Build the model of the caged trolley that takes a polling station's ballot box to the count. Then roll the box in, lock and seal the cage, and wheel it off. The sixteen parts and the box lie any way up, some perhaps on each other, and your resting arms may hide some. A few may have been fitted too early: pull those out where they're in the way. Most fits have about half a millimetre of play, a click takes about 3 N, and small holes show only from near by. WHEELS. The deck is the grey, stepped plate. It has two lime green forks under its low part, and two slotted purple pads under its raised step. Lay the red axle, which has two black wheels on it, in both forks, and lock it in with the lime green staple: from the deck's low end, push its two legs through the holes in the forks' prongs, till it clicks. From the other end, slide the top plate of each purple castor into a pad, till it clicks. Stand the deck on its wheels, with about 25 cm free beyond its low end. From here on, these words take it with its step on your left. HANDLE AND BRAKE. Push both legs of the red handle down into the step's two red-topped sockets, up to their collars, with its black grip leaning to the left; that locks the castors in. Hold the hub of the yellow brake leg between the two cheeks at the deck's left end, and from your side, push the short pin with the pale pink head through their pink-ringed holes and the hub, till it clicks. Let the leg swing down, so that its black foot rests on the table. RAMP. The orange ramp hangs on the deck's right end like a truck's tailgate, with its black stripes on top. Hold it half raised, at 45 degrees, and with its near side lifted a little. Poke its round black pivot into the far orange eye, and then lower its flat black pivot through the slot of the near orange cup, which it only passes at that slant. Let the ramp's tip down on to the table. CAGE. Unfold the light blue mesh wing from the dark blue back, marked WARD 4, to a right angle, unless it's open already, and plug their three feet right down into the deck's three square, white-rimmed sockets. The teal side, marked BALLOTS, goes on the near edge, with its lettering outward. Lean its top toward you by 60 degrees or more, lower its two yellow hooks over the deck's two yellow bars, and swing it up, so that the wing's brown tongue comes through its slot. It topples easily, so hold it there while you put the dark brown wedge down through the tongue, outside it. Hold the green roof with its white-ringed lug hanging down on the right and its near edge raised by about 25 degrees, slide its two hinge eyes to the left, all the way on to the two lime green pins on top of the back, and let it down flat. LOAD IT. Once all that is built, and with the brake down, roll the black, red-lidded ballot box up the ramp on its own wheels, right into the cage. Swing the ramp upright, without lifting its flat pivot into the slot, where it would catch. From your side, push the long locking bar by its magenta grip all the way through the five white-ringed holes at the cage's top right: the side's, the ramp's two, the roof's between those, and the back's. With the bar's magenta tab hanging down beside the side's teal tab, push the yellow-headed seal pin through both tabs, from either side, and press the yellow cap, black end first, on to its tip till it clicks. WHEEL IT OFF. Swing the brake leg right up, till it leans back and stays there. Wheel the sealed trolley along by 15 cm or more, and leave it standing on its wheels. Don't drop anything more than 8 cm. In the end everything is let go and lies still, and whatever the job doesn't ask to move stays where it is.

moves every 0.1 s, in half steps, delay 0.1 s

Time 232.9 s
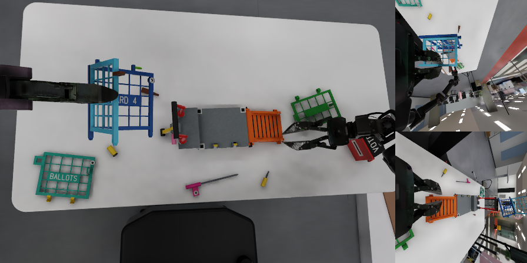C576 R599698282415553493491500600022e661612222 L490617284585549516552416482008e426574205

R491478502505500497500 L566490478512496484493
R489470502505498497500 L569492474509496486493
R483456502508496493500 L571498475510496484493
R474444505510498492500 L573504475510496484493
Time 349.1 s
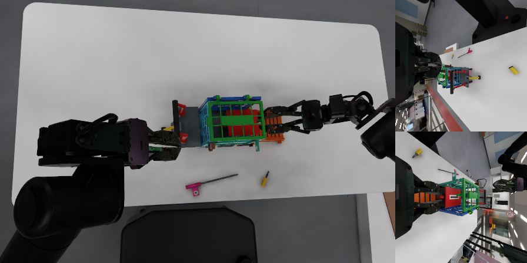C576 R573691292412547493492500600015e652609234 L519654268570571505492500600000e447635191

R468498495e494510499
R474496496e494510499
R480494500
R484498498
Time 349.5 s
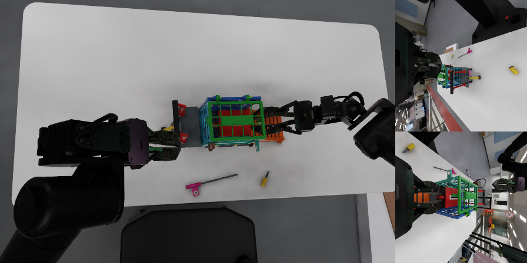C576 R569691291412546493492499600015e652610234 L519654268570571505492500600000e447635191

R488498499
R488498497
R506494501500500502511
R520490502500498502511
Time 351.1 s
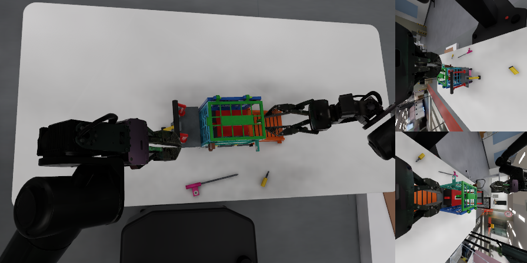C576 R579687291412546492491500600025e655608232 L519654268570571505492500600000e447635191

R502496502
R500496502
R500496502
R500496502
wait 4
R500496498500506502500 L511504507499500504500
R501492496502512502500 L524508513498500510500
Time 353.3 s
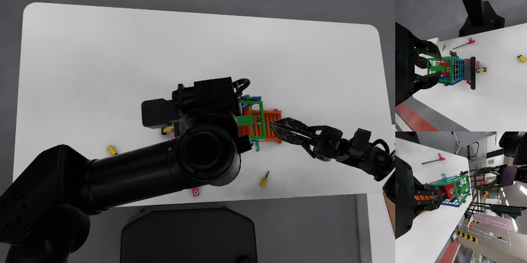C576 R582680289418538542543495590000e674599212 L548664284535594502491501600044e468617235

R500512471499522504500 L525508516499500512500
R509512479501534504500 L521508517499498512500
R504524462499536506500 L516504510498500508500
R504526464501536506500 L503500505
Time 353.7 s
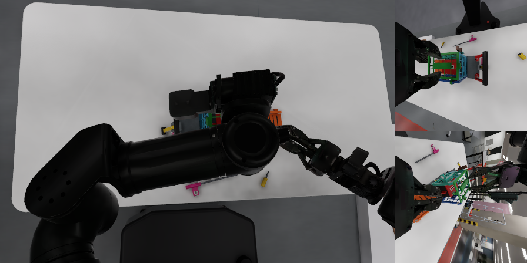C576 R583680286428535560562494578000e676600208 L554665287526596501492501600044e478612242

R502534466501536506500
R500540465499534506500e485550486
R500548465499534506500e478560487
R503550470501538506500
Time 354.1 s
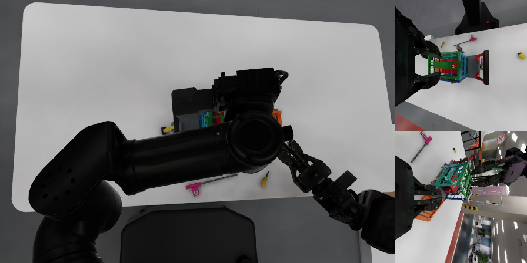C576 R585686282445530578581495559000e673607205 L554665287526597501491501600044e479611243

R502560472501536506500
R502562474499532506500
R500546480500522502500
R499536485500516502500
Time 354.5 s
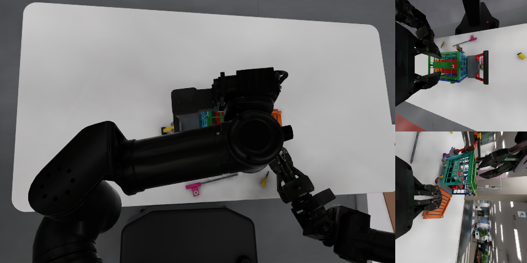C576 R587695278464527589593498538000e666620205 L554665287526597501491501600044e479611243

R502534490500516502500
R500534490500514502500
R498528489500512502500 Le495492503
R500522492500510500500 Le495492503
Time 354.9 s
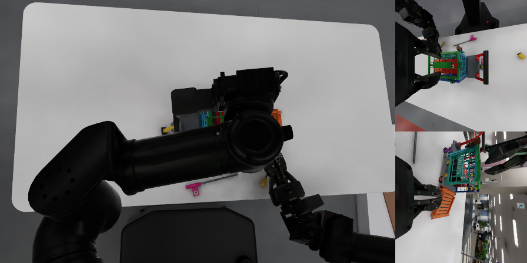C576 R587701277474526593596499527000e661627204 L554665287526597501492501600044e479611243

R500514492
R501514494500504500500
R501516494502506502500 L503502497
R497518493500508502500 L503502497
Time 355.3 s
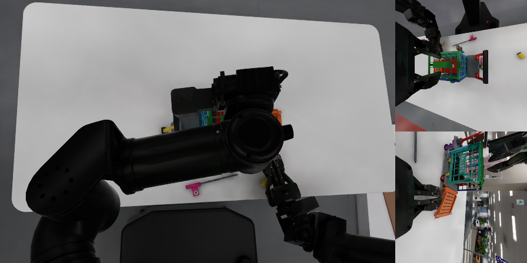C576 R587703277478525594597499523000e658630203 L554665288526597501491501600044e479610243

R499520494500508500500
R499512496
R499508494
R501504496
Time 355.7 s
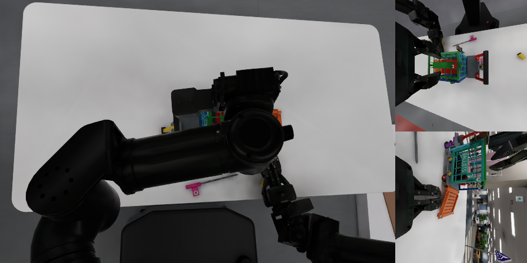C576 R587706276481525595598500519000e655633202 L554665287526597501491501600044e479610243

R501504496
R499502496
R499502496
R498502498
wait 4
L502508500
L504514501
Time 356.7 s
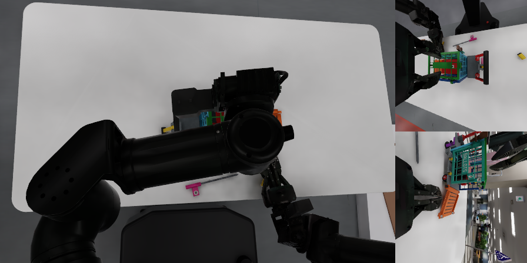C576 R587706276482525595598500519000e655633202 L554665288526597502491501600044e479611243

L507528497
L507536497
L507534497
L504526499
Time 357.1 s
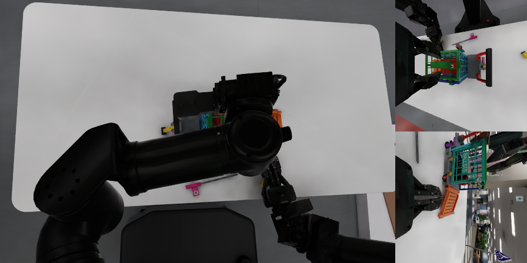C576 R587706276482525595598500519000e655633202 L555670287525597502492501600044e480613242

R499504504 L502512498500500498460
R496506507 L500504498500500498460
R495510515 L500502500500500500465
R493512521 L498502500500500500478
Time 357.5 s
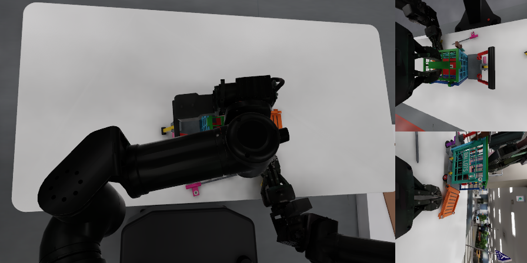C576 R587708277482526595598500519000e654634203 L556672287526597502492500600024e481615241

R494508525 L498502500500500500477
R495504530500500502500 L498502500500500500477
R498500528
R499496522
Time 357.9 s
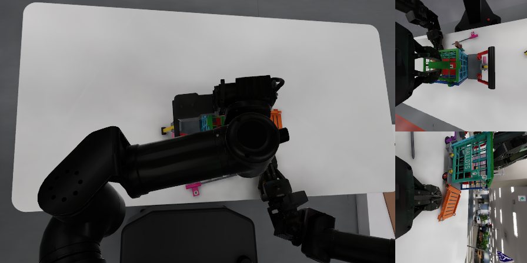C576 R586710281482526595598500519000e652635204 L556672287526597502492500600024e481615241

R503490515
R508486510504502501500
R519476508506504501500
R525468508508504502500
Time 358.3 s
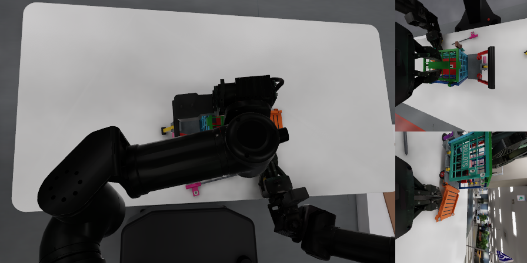C576 R587707283483524595598501518000e653634204 L556672287526597502492500600024e481615241

R529462508510500502500
R529458508510496502500
R527460508510486502500
R522458511512476503500
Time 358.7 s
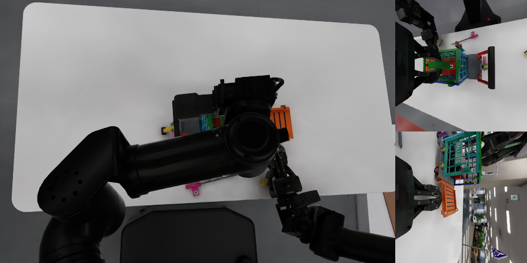C576 R592700284478518596598501522000e657630204 L556672287526597502492500600024e481615241

R517464514510468500500
R513470517508466500500
R506474520506464501500e522474501
R498478520504462501500e518480502
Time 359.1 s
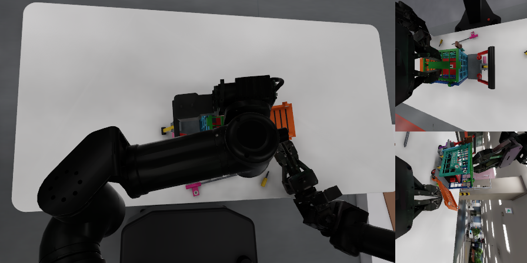C576 R592695285454513588589501546000e662625204 L556672287526597502492500600024e481615241

R496478526504464499500
R490478528504464499500
R483476529502464498500
R478478526501464496500
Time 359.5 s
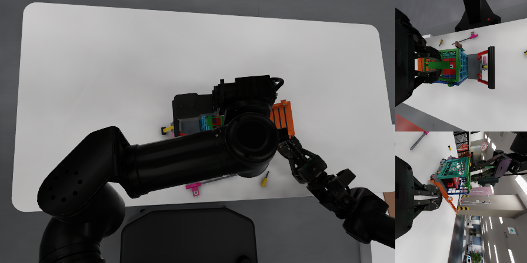C576 R589692289435513575575501566000e664622206 L556672287526597502492500600024e481615241

R472478524499466494500
R469476522497466493500
R470470514496472491500
R474464508496478491500
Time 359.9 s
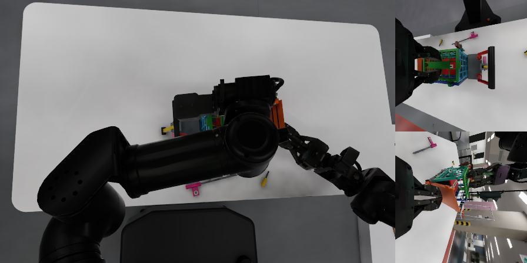C576 R583689292419518556557501582000e665617212 L556672287526597502492500600024e481615241

R483472502499486494500
R489474502499492496500
R491480496497494493500
R490474500497494493500
